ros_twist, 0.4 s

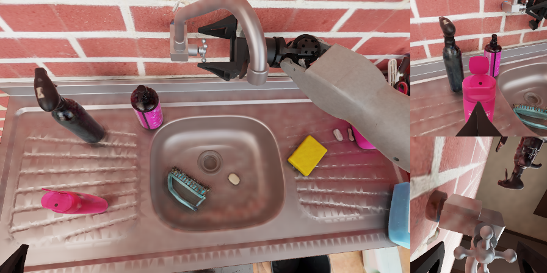R 667 14 273, 10 100 0, -96 9 -27, 69. L 315 330 247, 92 -34 -21, -34 -94 0, 0. Camera 349 82 662, 30 -13 -94, -10 -99 10

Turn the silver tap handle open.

right_twist: {linear: {x: -0.011, y: -0.060, z: -0.021}, angular: {x: -0.02, y: 0.01, z: 0.01}}
right_gripper: {position: 0.070}
left_twist: {linear: {x: 0.000, y: 0.000, z: 0.000}, angular: {x: 0.00, y: 0.00, z: 0.00}}
left_gripper: {position: 0.000}
